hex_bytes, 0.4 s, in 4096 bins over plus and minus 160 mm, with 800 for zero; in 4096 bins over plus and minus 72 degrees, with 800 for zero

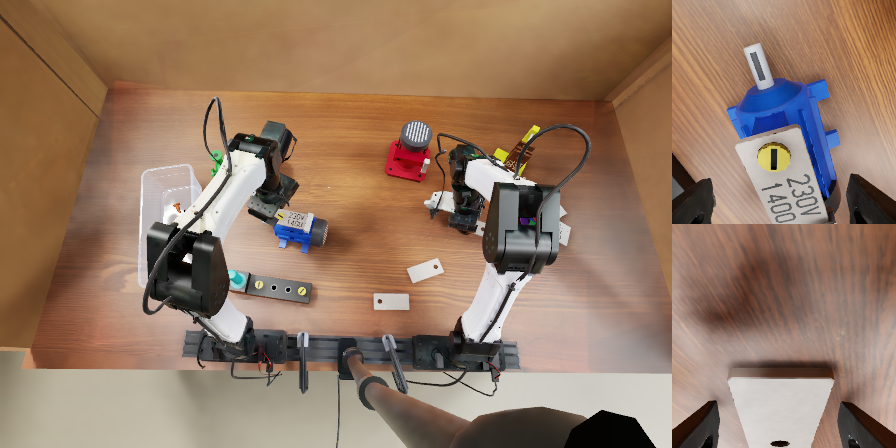R 345 916 358, 32 94 -13, 37 0 93, 58. L -144 795 344, 0 100 0, 49 0 87, 63. Camera 930, -1 93 36, 100 1 0

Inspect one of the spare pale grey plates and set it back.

8078027FB8027FF80793980080080080080080053F
